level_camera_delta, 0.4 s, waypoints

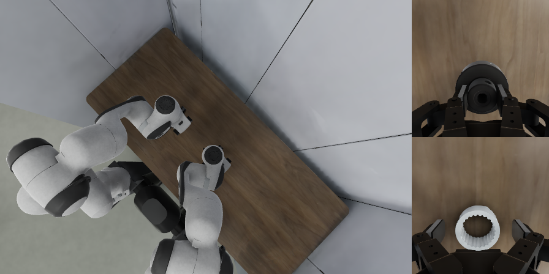R 29 1270 30, 0 100 0, -69 0 -72, 80. L -141 1188 204, 0 100 0, -71 0 -71, 33. Camera 1290, 0 99 11, 100 0 0

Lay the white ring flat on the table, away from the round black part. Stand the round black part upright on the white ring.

R502464494500500500499 L505500495500500500467
